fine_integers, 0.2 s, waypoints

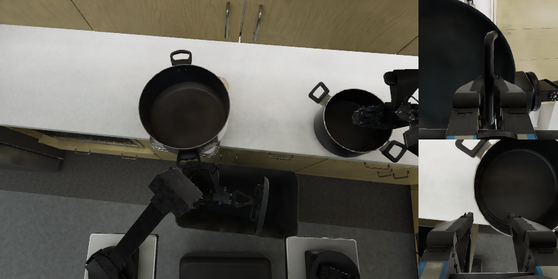R 432 -420 269, 39 2 -92, 1 -100 -2, 43. L 183 -116 114, -4 -99 9, 0 9 100, 9. Camera 181 12 970, 25 3 -97, 1 -100 -3
43205,-41981,26935,-30566,-80,-6272,4273,18341,-11551,11386,14755,-375,-299,854

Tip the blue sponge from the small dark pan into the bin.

43205,-41981,26938,-30566,-52,-6289,4178,17977,-10818,10464,14779,-33,-370,0
